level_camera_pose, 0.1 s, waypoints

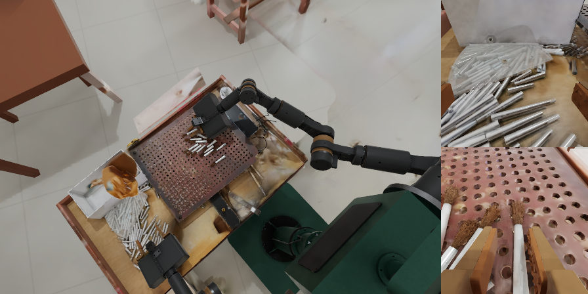R -110 942 320, -73 58 -37, -44 2 90, 18. L -249 940 -57, -62 36 70, 76 3 65, 72. Camera 1016, 0 96 26, 100 0 0
R473736330427558463456502590018 L438735236438536570576503565072

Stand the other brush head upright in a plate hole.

R473737330428559464456502590016
